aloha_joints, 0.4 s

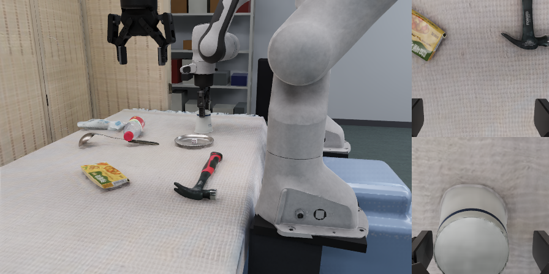R joints 33 2 -44 -158 1 159 -65, 383 -330 74, -1 -1 -100, 13 -99 1, 76. L joints 0 -41 0 -153 0 112 45, 329 253 314, 0 0 -100, -100 -1 0, 85. Camera -33 922 372, 30 -91 -29, -95 -31 0
[0.009, -0.711, -0.001, -2.667, 0.001, 1.949, 0.782, 1.00, 0.572, 0.027, -0.767, -2.751, 0.022, 2.768, -1.126, 0.89]

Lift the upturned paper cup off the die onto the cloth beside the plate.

[0.009, -0.711, -0.001, -2.667, 0.001, 1.949, 0.782, 1.00, 0.503, -0.283, -0.751, -2.726, -0.326, 2.487, -0.865, 0.90]
